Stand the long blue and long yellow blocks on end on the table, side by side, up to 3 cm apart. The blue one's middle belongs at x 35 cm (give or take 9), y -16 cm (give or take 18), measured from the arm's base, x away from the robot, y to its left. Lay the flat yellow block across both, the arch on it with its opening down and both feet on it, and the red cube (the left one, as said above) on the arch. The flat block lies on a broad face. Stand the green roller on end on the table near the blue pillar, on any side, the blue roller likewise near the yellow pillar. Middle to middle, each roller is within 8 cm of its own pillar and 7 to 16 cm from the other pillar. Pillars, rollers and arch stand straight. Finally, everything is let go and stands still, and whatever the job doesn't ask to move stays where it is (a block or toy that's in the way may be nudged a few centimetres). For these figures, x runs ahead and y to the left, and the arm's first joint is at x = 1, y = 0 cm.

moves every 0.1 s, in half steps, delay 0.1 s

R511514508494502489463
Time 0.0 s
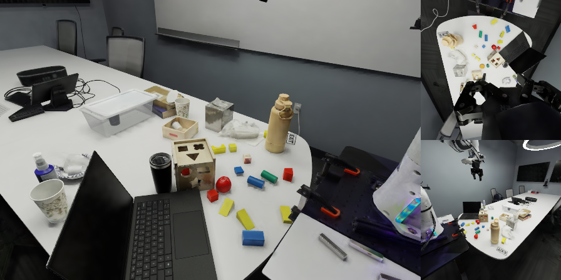C533 R529506421478598497450486414087e632442343

R520526514488504477463
R530558524480506464465
R536582535476508455475
R537614543473510448484
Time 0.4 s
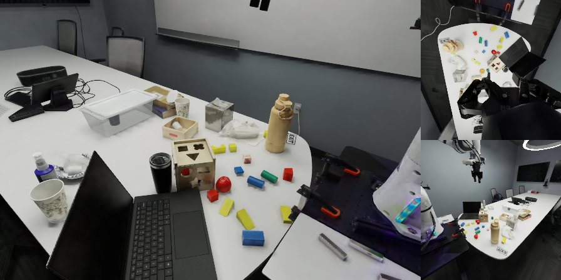C533 R532513421489599489448485416057e626442347

R537634545471510444493
R533650545471510444500
R531656542473510444500
R527658540477508449500
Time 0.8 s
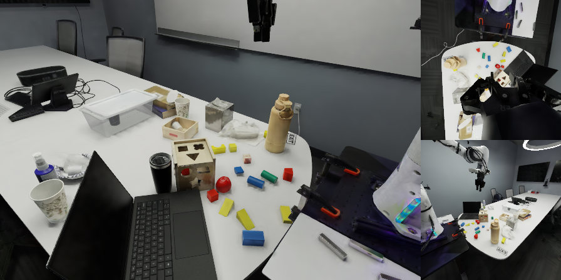C533 R538535425513596474442486420050e611443359

R526658535478508451500
R523656533480508454500
R521656530482508456500
R519656530483506460500
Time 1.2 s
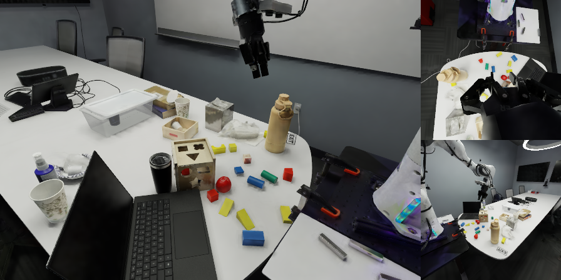C533 R542564427533587462436490424050e592452374

R517658529484506463500
R515658529486506465500
R513660531486506467500
R509662528487504469500
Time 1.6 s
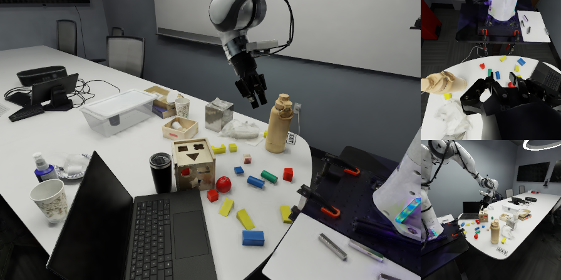C533 R545589429544577454434494425050e578467385

R505666527489504472500
R500662522490504476500
R496658522492504478500
R493642519493506482500
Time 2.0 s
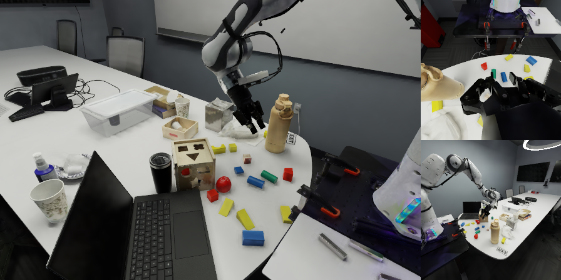C533 R547613430553569450433498426050e568485394

R489628516495506485500
R485606514496506489500
R484588509496508491500
R484554507497508493500
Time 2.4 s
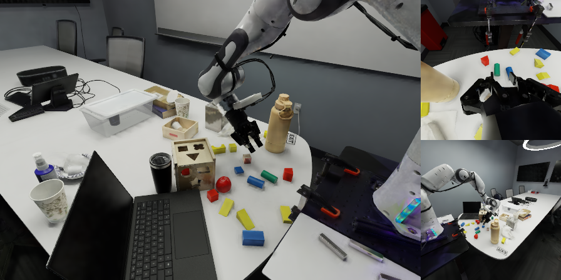C533 R548630431556566450433500425050e563500399

R485524505497508495500
R485504503496508497500
R486492501498508500500
R488490500498508500500
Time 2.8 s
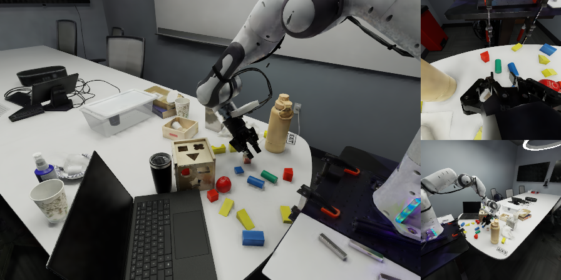C533 R547633432557565449433500426050e562505400

R490490498498506498500
R492492497498506498500
R494498499
R498502498
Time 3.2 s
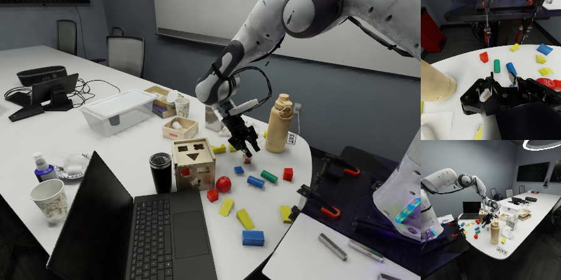C533 R546632432556564447431500427050e562506401

R500504500
hold
hold
hold
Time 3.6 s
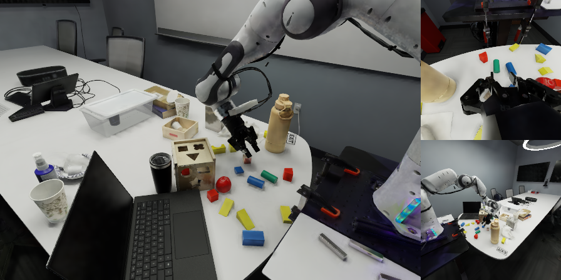C533 R546632432556564447431500428050e562506401

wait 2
R516518491
R532538481500504500500
R551562465
R563580453
R564582449
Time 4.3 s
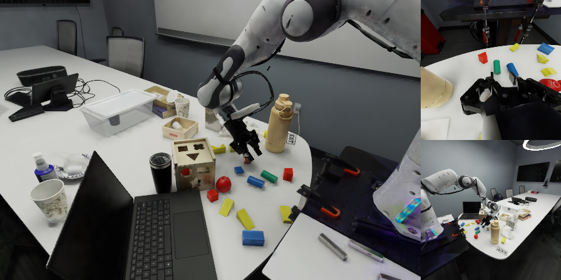C533 R551640428556562445429500429050e562508402

R558574448
R547556456
R537542464503500505500
R522524478503498505500
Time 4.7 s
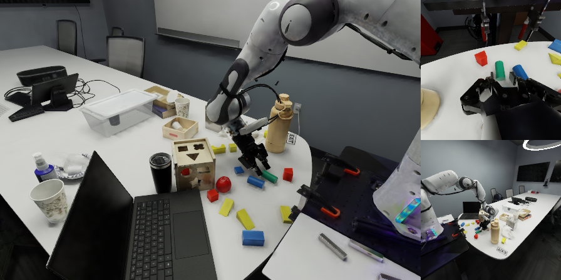C533 R558648422556562444429500430050e562510402

R514512488505498505500
R507504495505498505500
R505502497505498505500
R505500497503498505500
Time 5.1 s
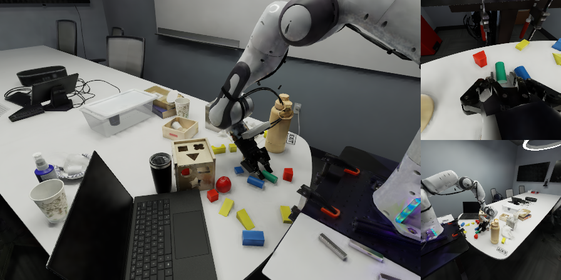C533 R559650421555562445429500430050e562510402

R505500497503498505500
R507496495
R505494495
R503492496
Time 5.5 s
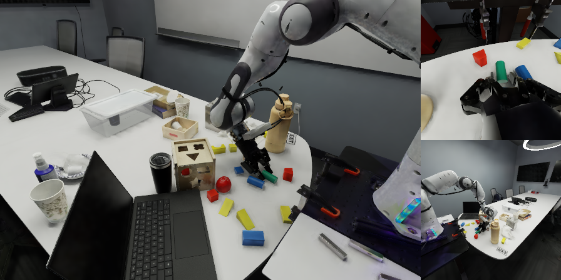C533 R559651421554564446429500430050e562509402

R502492498
R500496500
hold
hold
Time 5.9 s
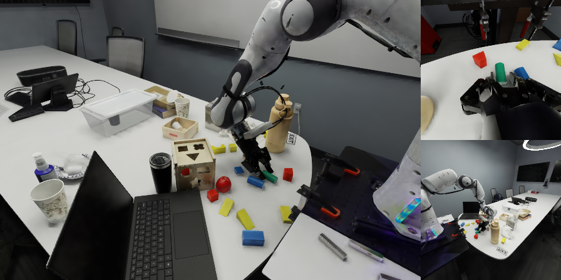C533 R559649420554564446429500429050e563507401

R502504502
R502504502
R502504502
R502504502
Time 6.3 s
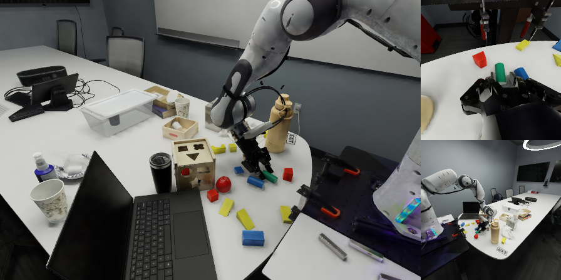C533 R559649420554564446430500429050e563507401

R502504502
R502504502
R501504504
R502504502
R502504502
R500504502
R500504502
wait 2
R497502504
R497500504
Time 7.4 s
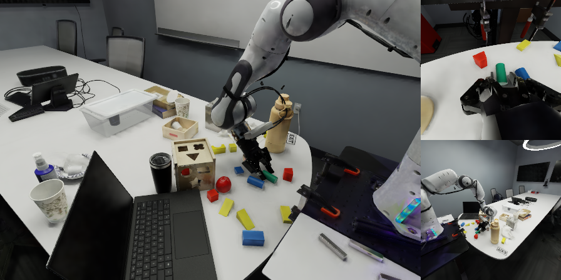C533 R560650420554564446430500429050e562507401

R498500502500500500460
R498500502500500500460
R500500500500500500460
R500500500500500500462
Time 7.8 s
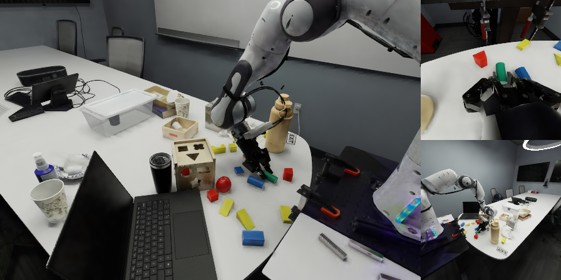C533 R559650420554564446430500429029e562507401

R500500498500500500471
R500500498500500500471
R500500498500500500471
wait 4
R500480498498500502490
R500462500495498503490
R495440493482486519490
